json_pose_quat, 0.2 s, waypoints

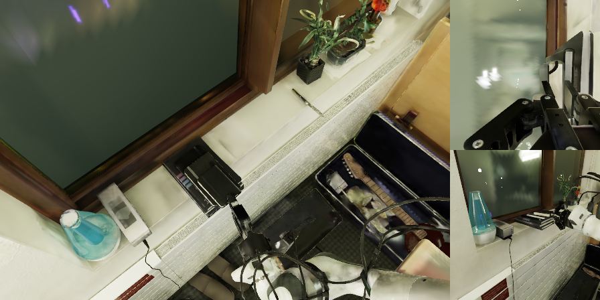R 615 141 80, 95 -32 -1, -2 -2 -100, 18. Camera 410 350 944, 34 -30 -89, -67 -74 0
{"arm": {"position": [0.615, 0.141, 0.080], "rotation": [0.402, -0.420, 0.573, -0.578], "gripper": 0.018}}

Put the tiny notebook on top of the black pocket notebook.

{"arm": {"position": [0.614, 0.141, 0.081], "rotation": [0.407, -0.404, 0.577, -0.581], "gripper": 0.000}}
